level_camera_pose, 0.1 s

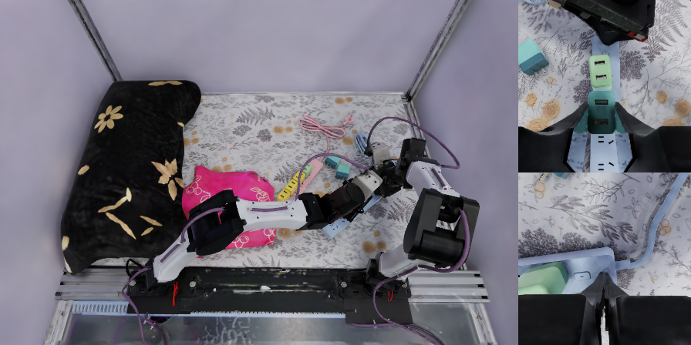R 362 907 466, -24 89 38, 87 2 49, 0. L 273 856 403, 70 49 53, 60 0 -80, 27. Camera 952, -2 86 51, 100 2 0
R591727366476589538587502549000 L568714351570549553560500420027

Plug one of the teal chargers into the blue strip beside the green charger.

R591730365476590536587504549000 L568715352569550553560500420000
